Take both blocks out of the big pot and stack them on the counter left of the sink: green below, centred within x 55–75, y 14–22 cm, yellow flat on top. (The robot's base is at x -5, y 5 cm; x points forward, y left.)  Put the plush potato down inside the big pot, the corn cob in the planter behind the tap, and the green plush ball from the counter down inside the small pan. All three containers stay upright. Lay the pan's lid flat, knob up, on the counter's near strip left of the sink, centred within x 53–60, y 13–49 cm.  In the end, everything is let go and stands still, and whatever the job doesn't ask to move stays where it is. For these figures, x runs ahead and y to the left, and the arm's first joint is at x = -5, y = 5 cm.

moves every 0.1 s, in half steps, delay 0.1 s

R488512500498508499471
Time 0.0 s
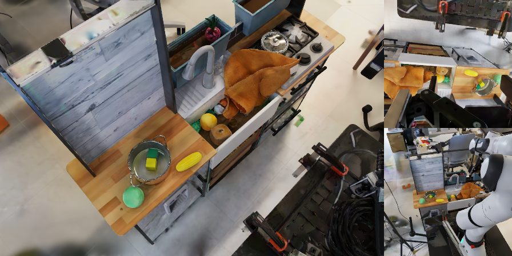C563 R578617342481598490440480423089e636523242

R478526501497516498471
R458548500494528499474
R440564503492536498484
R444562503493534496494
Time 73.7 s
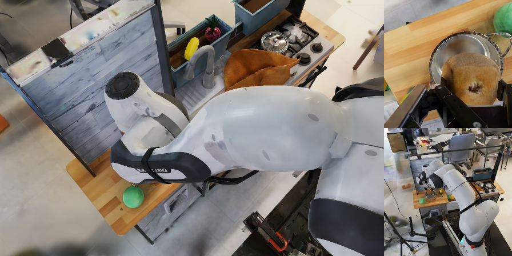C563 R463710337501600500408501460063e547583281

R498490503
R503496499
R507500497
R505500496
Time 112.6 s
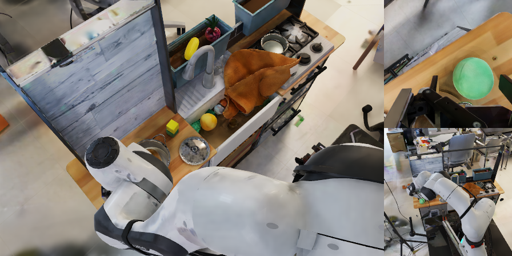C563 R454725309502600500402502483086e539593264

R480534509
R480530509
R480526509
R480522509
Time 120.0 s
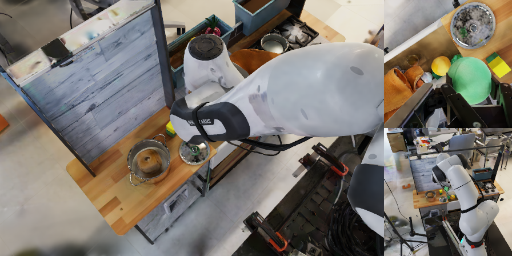C563 R502703365499599511402501482051e555566283

R531492564509496505490
R534492568509496505490
R534494570509496505490
R538494575509496505490
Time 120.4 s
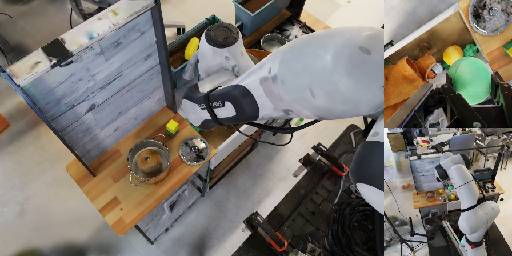C563 R510702374499599513402502482051e557566287

R527496563507496507490
R528496569507496507490
R529496574507496507490
R535496585509496505490
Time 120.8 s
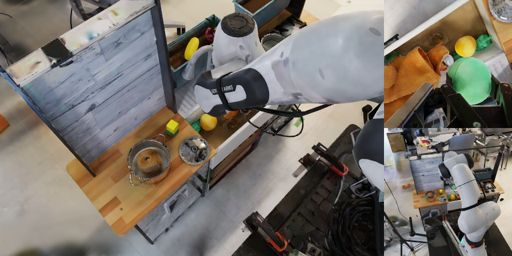C563 R518702382499599515402502481051e560566292

R522496572509496505490
R523498577509496505490
R524500583510496506490
R530502593510494506490
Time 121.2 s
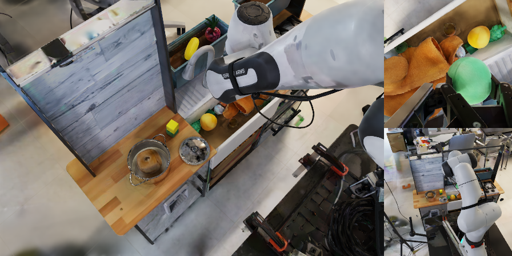C563 R526701390498599516402501481051e564566296

R521504581510496506490
R524508587511496505490
R526510591511496505490
R531512599511496505490
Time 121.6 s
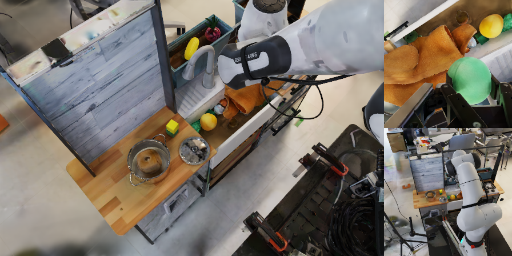C563 R532700397497599517402501481051e567566300

R522512586511496505490
R526512591511496505490
R530512593510496504490
R534512601511496505490
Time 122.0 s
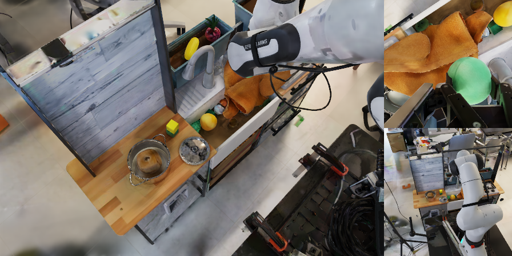C563 R540700407496598519402500480051e572569305

R524512587510496504490
R527512589510496504490
R531512592508496502490
R536512597508496502490
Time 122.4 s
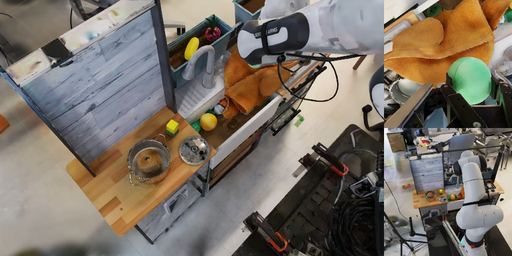C563 R547700415496598521402500480051e575572309

R527512582506496501490
R532512585506496501490
R533512588506496501490
R540512595506496501490
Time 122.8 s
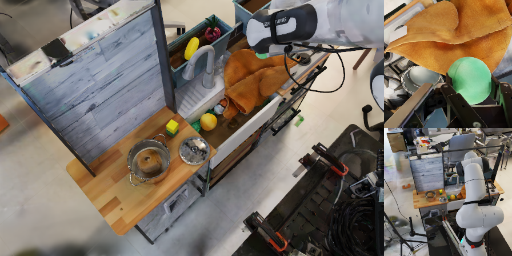C563 R554700425495597524402500479051e579575314

R530512582505496503490
R535514585506496501490
R537514589508496502490
R541512591508496502490
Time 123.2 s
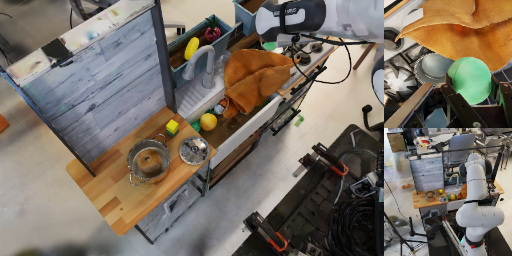C563 R562700435495597525402500479051e584581318

R533512581508496502490
R529516574506496501490
R522518567506496501490
R517518560506496501490
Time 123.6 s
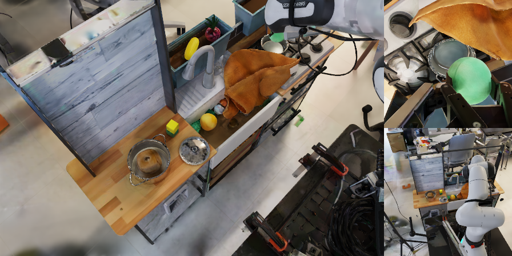C563 R568701443494596527402500478051e588586322

R513518555506496501490
R508524545504496500490
R502526534
R498528529
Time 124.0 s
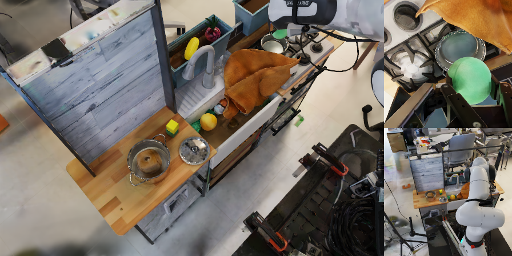C563 R571702448493596528402500478051e591591324

R497530524
R497530524
R500528523
R500520523
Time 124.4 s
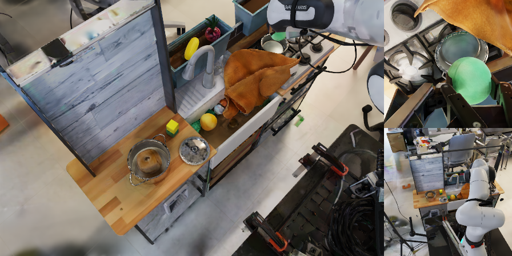C563 R571705448493596528403500477051e591595324

R501514522
R501510522
R499506521
R500506519
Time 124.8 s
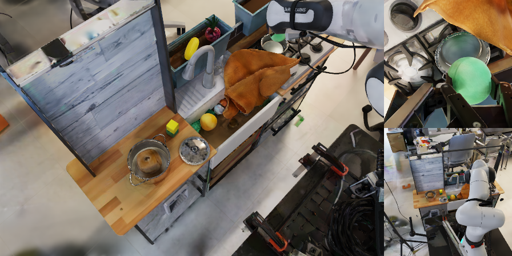C563 R571707449493596528403500477051e591597324

R500508519
R500506519
R498500518
R493494515
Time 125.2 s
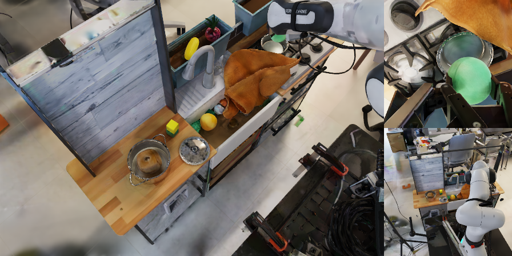C563 R572708450493596528403500476051e592599325

R492492509
R493492503
R496496500
hold
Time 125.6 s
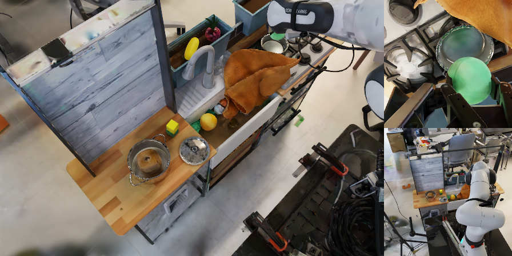C563 R571708451493595530403500476051e593600325

R500500496
R502500497
R502500497
R500500496
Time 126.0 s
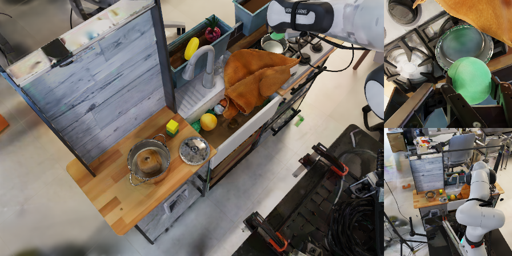C563 R571707451493595530403500476051e593600325

R502500497
R502500497
R502500497
R502500497
R502500497
R502500497
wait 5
R500516496498500499490
R501532494496502500490
R500542493494502499490
R499540497
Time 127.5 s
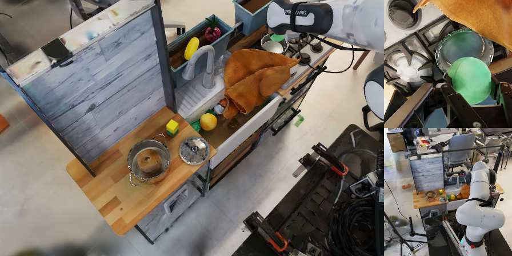C563 R571709450493596528403500477051e593601325

R497538505
R495534511
R496532514
R495530516
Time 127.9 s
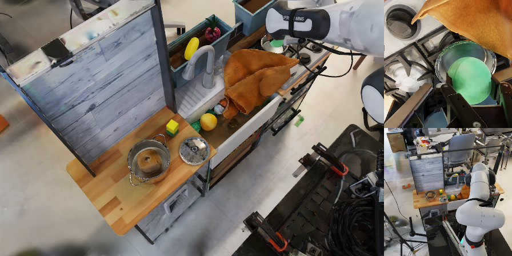C563 R572713448494596526403500477051e593603325

R495526516
R497524517
R497524517
R498524515
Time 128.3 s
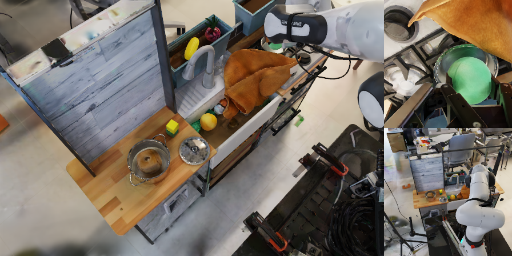C563 R571717448495596526403501477051e593607325

R500520516
R501514514
R501510514
R499506513
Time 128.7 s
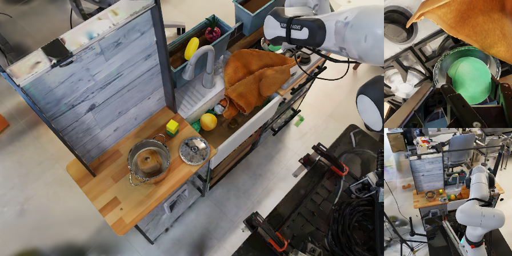C563 R571719448495596526403501477051e594609325

R499506513
R499506513
R498504515
R494498517
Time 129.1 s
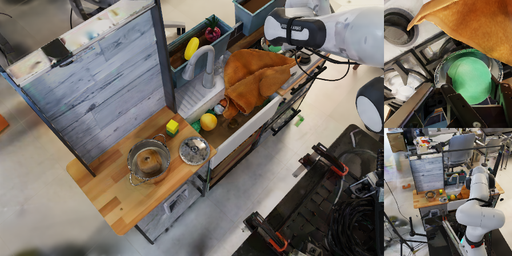C563 R572720448495597525403501478051e594611325

R491490515
R488488512
R491490506
R494494501
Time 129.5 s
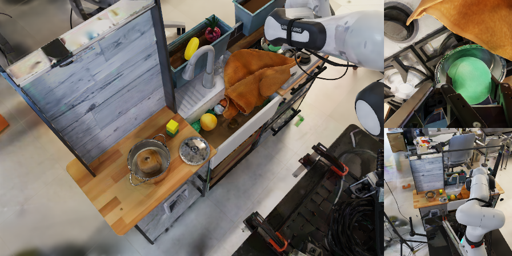C563 R571720450494596527403500477051e595614325

hold
hold
hold
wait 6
R501498498500498500521
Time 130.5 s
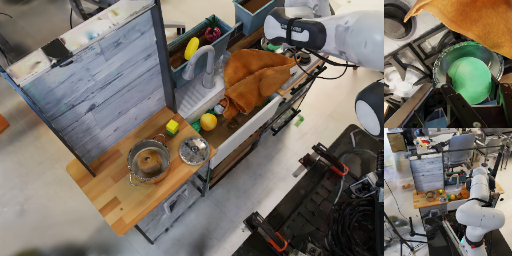C563 R571720450494596527403500477051e595614325

R501498498500498500521
R500496500500498500521
R500494500500498500515
R500494500500498500505
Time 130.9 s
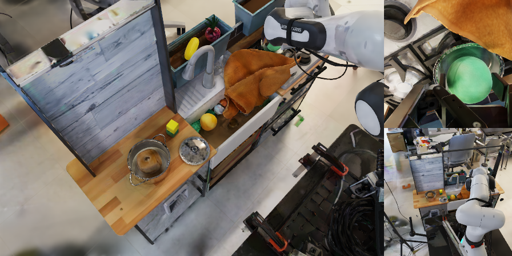C563 R571720450494596527403500477069e595614325

R500494500
R500472500
R501452498
R511424486
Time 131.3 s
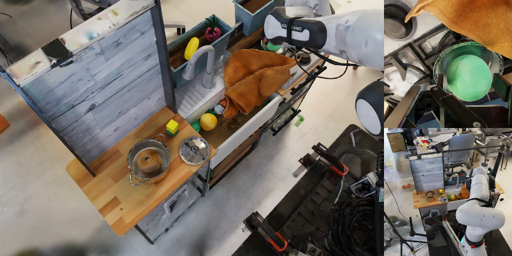C563 R571719450494596527403500477072e595613325

R521402470
R542398439
R558402409
R573412381
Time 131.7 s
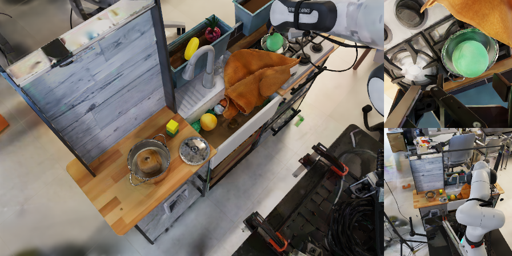C563 R574704451493595530403501476072e594597325

R568462377489504498500
R584494347483504497500
R567522375488504497500
R554496411
